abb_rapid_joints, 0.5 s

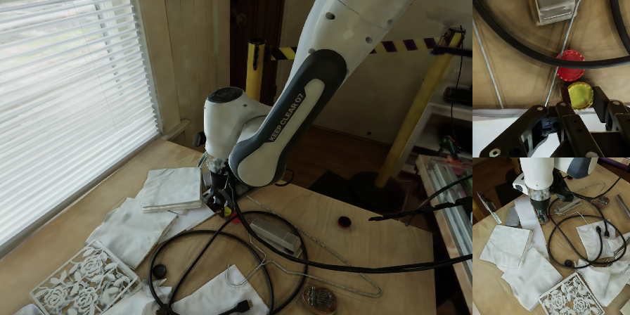R joints 5 48 -3 -107 3 156 36, 616 21 16, 1 -1 -100, 58 81 0, 30. Camera 472 479 600, 19 -74 -64, -97 -26 1
MoveAbsJ [4.8,48.1,-2.8,-106.9,3.2,155.8,36.4], vmax, fine, tool0;
g_MoveTo 29.9;

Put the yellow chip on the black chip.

MoveAbsJ [4.7,31.3,-3.3,-126.2,2.7,158.0,35.8], vmax, fine, tool0;
g_MoveTo 0.0;
